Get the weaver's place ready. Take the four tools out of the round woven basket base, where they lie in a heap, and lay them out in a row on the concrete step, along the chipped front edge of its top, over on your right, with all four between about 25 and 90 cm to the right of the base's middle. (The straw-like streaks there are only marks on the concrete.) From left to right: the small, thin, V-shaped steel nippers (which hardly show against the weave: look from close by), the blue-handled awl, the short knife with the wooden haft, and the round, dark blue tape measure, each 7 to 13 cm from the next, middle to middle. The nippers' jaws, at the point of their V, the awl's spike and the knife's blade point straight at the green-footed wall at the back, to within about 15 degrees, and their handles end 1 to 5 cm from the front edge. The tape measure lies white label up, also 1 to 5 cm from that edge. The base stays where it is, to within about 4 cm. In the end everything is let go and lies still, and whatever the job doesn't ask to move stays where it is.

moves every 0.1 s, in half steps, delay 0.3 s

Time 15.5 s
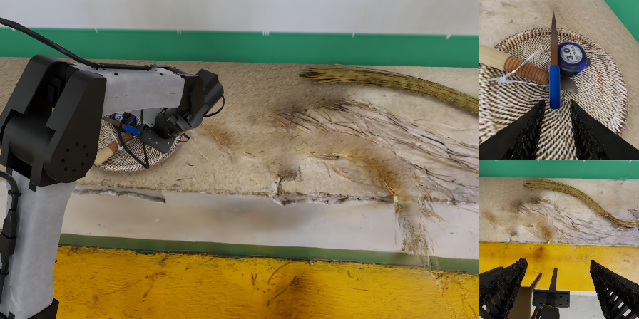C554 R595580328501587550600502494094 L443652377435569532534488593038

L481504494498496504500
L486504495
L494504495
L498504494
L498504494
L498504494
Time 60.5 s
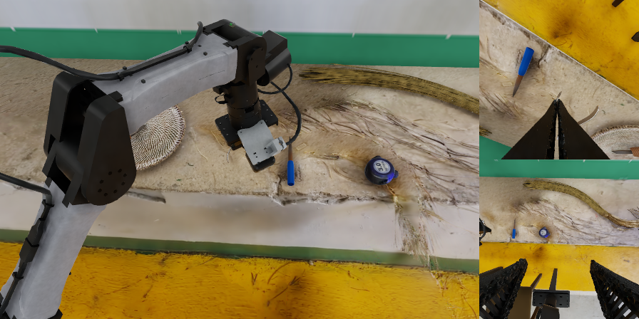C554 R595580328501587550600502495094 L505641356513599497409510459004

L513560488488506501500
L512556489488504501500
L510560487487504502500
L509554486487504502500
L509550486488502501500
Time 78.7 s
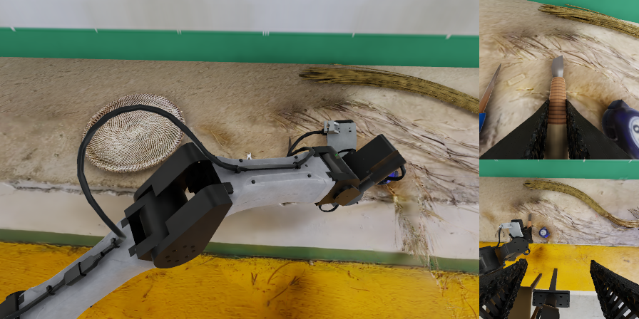C554 R595580328501587550600502495094 L549654361512562577599489494023

hold
L497500500500500500529
L497500500500500500529
L499500498500500500518
hold
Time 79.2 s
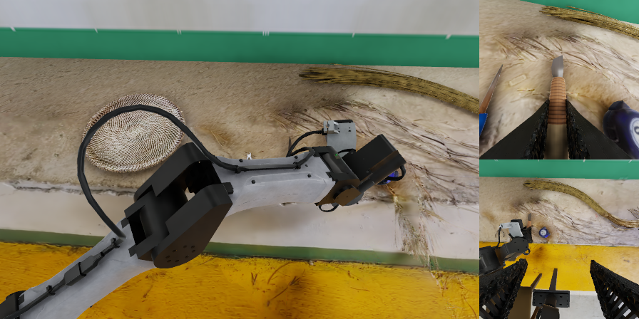C554 R595580328501587550600502495094 L549654361511562578599489495028

L500492500
L500484500500500497500
L500464500501500494500
L502444499504500492500
L500422500504500489500
L497402500505500486500
L497376502507500482500
L497360500509500478500
L482328489510500480500
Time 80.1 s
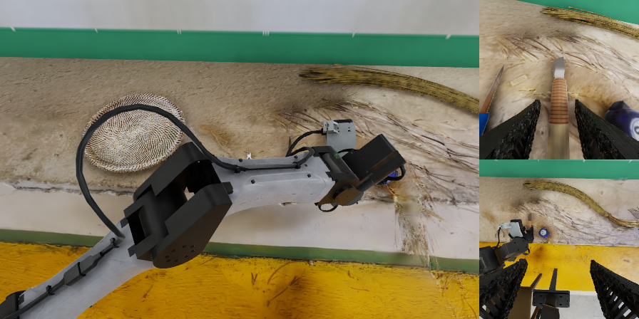C554 R595580328501587550600502495094 L548653361511562578599489495051

L466306481508500481500
L444314465506500485500
L427334452504500489500
L426400451500500500500
L440458453496502508500
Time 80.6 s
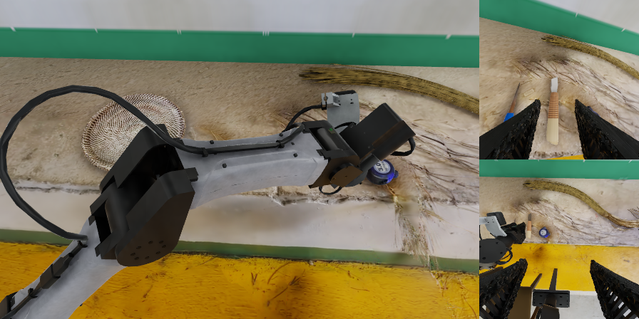C554 R595580328501587550600502495094 L546630360517556581598479494051

L460506460492502513500
L466532465490502517500
L475518474494502512500
L481500482496502505500
L486488485
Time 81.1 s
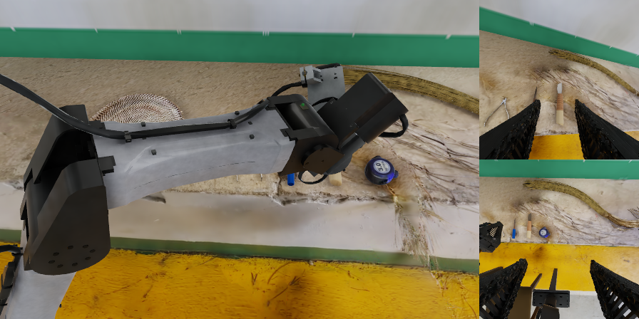C554 R595580328501587550600502495094 L536615354517556581598478495051

L490482487
L490478487
L492478489
L493478488
L496480491
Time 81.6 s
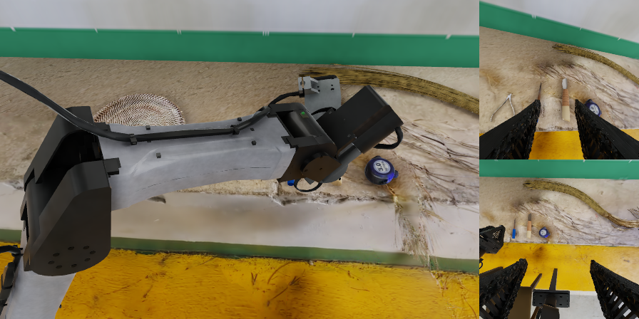C554 R595580328501587550600502495094 L534619353514558580598482495051

L498488494
hold
L500508500
L500508500
L501508502
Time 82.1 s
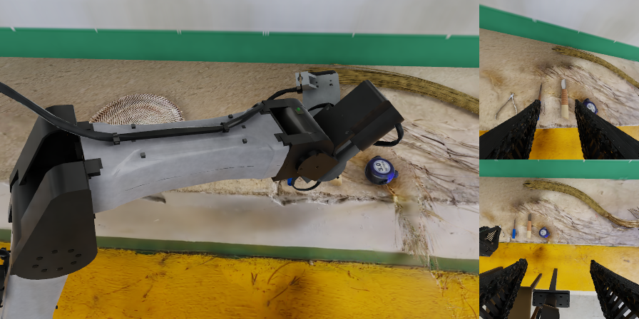C554 R595580328501587550600502495094 L534615352516557580598481495051

L501508502
L503506500
L501506502
L501506502
L501506502
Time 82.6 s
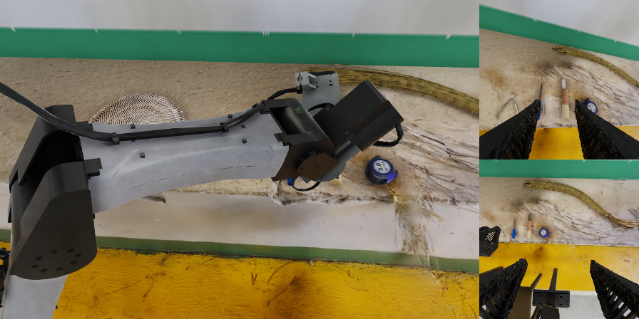C554 R595580328501587550600502495094 L533615351515558580598481495051

L503506500
L501506502
L503506500
L503506500
L501506502
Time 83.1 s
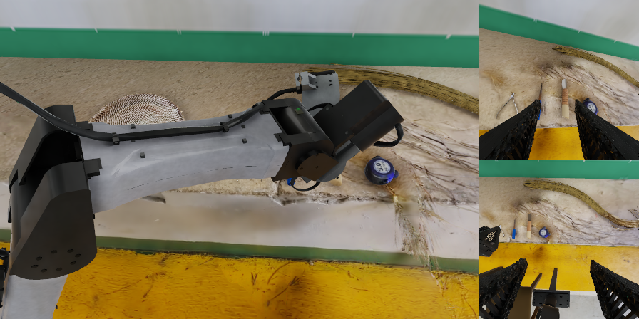C554 R595580328501587550600502495094 L533615351515558580598481495051

L503506500
L503506500
L503504500
L501504502
L501504502
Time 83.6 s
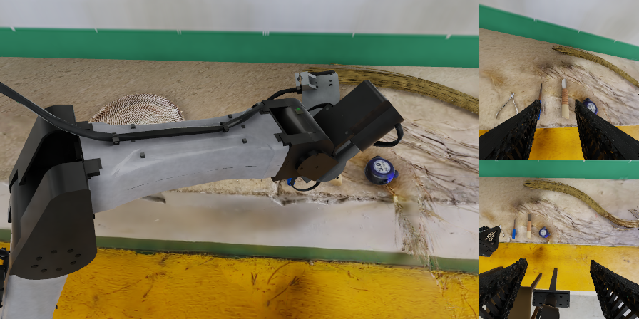C554 R595580328501587550600502495094 L533615351515558580598481495051

L501504502
done
